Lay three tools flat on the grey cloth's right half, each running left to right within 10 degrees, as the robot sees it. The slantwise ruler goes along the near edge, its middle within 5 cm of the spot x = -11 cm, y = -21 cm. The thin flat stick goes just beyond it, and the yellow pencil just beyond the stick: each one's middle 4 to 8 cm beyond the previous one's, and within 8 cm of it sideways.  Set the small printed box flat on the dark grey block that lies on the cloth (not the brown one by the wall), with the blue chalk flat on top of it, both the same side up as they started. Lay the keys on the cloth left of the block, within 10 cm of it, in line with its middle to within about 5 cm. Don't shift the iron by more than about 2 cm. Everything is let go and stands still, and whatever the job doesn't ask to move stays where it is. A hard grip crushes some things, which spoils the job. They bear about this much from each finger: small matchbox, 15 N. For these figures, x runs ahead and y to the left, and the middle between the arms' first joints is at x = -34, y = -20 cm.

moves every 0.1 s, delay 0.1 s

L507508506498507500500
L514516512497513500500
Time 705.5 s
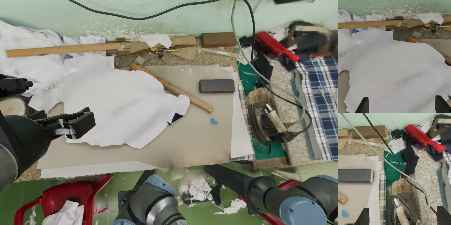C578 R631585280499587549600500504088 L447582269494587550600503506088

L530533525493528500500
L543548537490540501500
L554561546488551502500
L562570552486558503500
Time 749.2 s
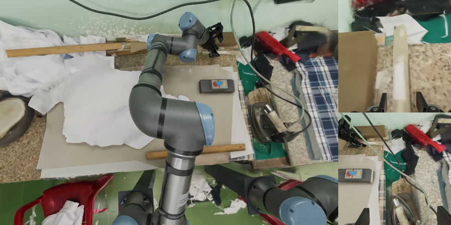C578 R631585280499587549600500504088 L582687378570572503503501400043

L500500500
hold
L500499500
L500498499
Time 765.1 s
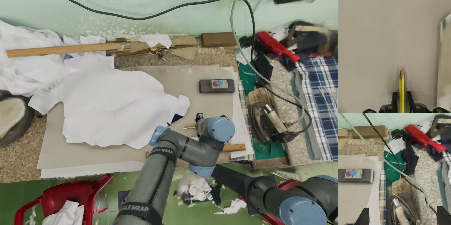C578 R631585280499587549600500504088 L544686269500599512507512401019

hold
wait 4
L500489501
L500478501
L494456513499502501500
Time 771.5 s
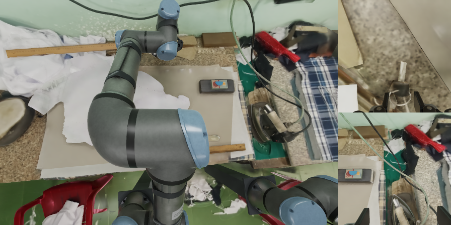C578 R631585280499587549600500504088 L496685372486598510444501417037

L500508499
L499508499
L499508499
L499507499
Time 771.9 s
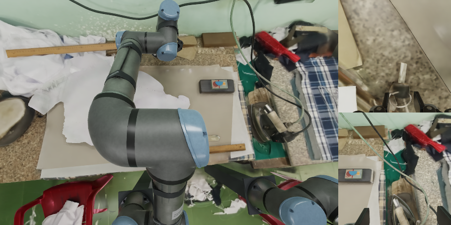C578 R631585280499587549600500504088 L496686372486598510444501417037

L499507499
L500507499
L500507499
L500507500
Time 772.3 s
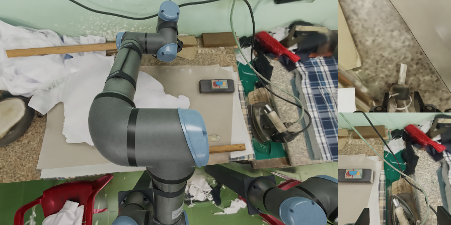C578 R631585280499587549600500504088 L496686372486598511444501417037

L499507500
L499507500
L499507499
L499506499
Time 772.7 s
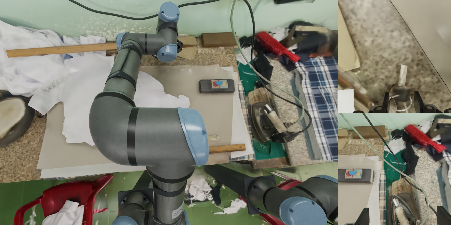C578 R631585280499587549600500504088 L496687372486598510444501417037

L500507499
L500507499
L500507499
L499507499
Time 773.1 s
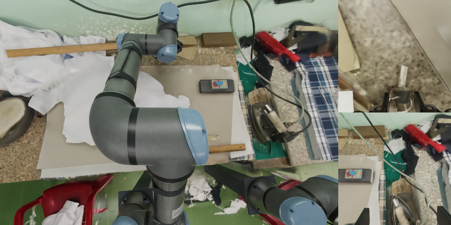C578 R631585280499587549600500504088 L496688372486598511444501417037

L499507499
L500500500
hold
L500499500
hold
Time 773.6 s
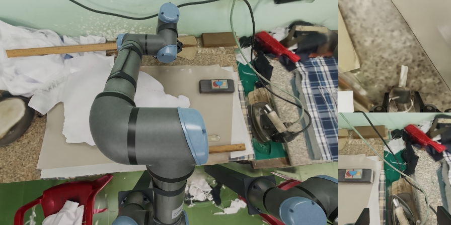C578 R631585280499587549600500504088 L496688372486598510444501417037

L500499501501500500463
L500500500501500500463
L500500500501500500463
hold
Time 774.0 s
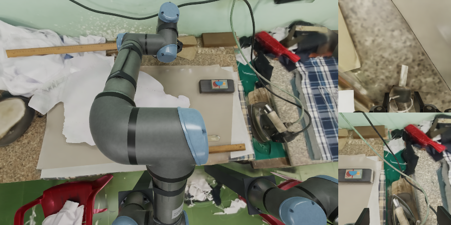C578 R631585280499587549600500504088 L496688372486598511444501417024

L500499500500500500476
L500499500500500500476
L500499500500500500476
hold
L502488497
L503478494
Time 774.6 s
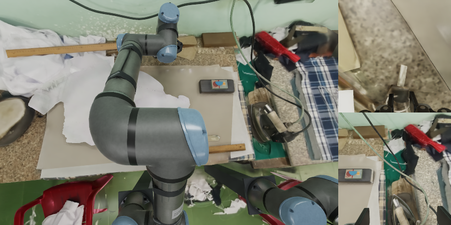C578 R631585280499587549600500504088 L496687372486598511444501417024

L519469475500505500490
L533464457500509500490
L549467438500513500490
L560472425500516500490
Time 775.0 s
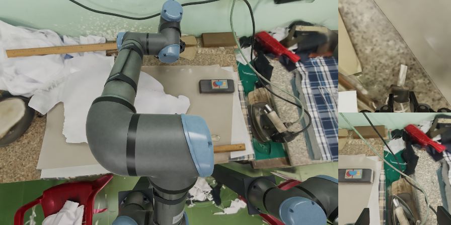C578 R631585280499587549600500504088 L501680366486598512441501419024

L567480416500518500490
L570488411500519500490
L571495409500519500490
L571500408500520500490
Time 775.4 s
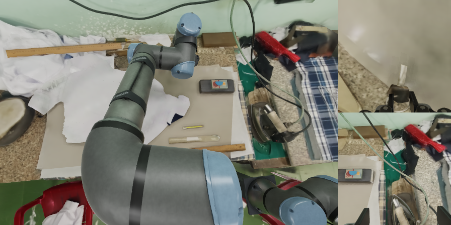C578 R631585280499587549600500504088 L517675345488598513429501429024

L562516420500516500490
L553530431500513500490
L537536452500509500490
L524537469500505500490
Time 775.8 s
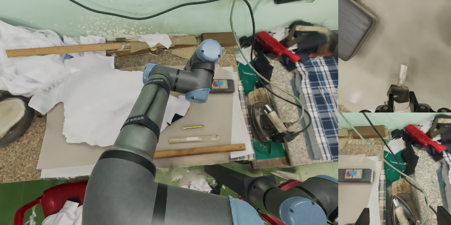C578 R631585280499587549600500504088 L531679326490598515421501439024

L513527483
L506519491
L503512495499501500514
L501507498499500500511
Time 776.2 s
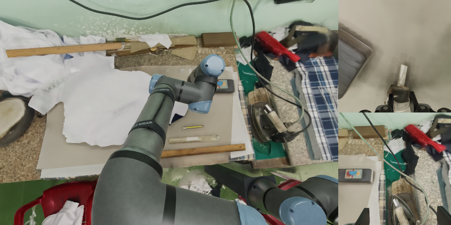C578 R631585280499587549600500504088 L534685322491598515419502441024

L500504499500500500511
L500502500500500500511
L500500500500500500506
hold
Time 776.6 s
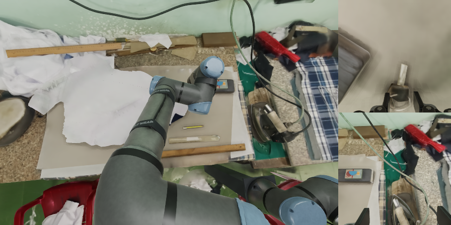C578 R631585280499587549600500504088 L534686322491598515419501441035

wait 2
L500498501
L500498501
L500498502
L500498501
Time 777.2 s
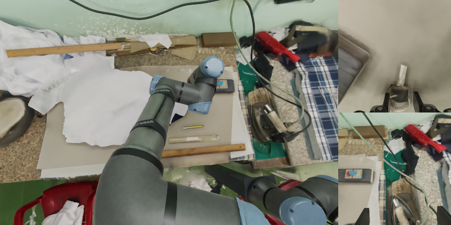C578 R631585280499587549600500504088 L534686322490598515419501441035

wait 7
L500488500
L500476500
L498452499
L498432499499500499500
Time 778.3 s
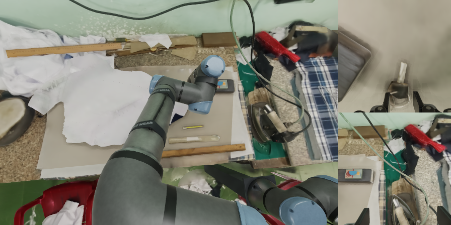C578 R631585280499587549600500504088 L534682322491598515419501441035

L491414497496500497510
L485403494494500495510
L478402491491500493519
L472405489489500491519
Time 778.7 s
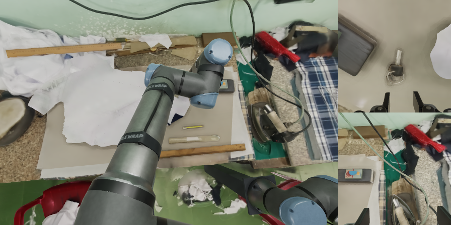C578 R631585280499587549600500504088 L532662321493599511419501441044

L474421489489500492520
L477437490491500493519
L485458493494500495511
L491475496496500497510
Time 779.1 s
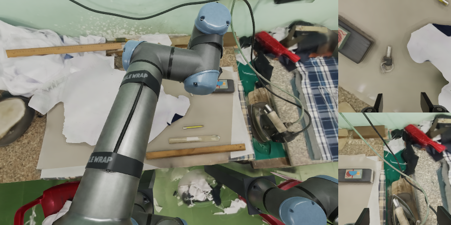C578 R631585280499587549600500504088 L526644319499600503420501441063

L495487498
L498493499
L499497499
hold
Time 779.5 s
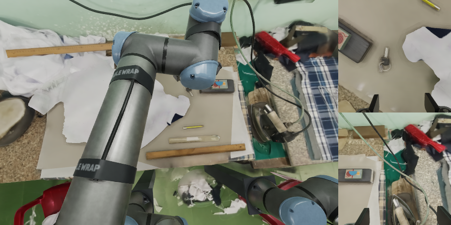C578 R631585280499587549600500504088 L525641318501600501420501441064

hold
hold
hold
hold
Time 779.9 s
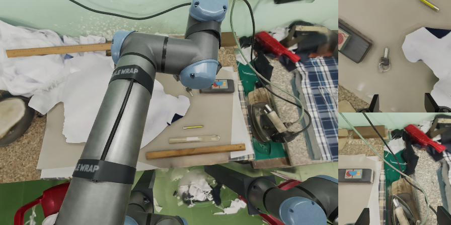C578 R631585280499587549600500504088 L525640318501600501420501441064

hold
hold
hold
hold
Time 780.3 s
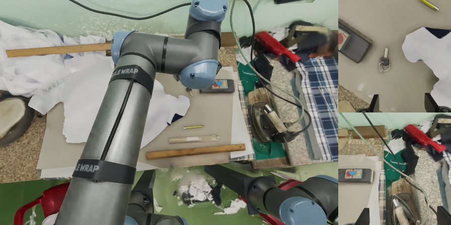C578 R631585280499587549600500504088 L525640318501600501420501441064

hold
hold
hold
hold
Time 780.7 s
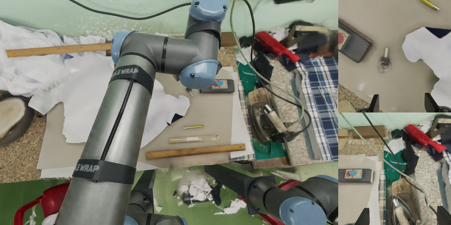C578 R631585280499587549600500504088 L525640318501600501420501441064

hold
hold
hold
hold
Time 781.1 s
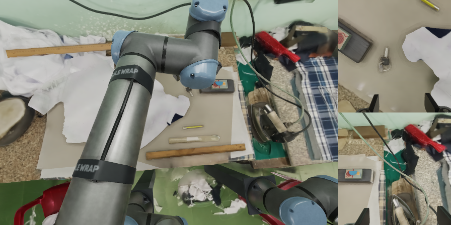C578 R631585280499587549600500504088 L525640318501600501420501441064

done
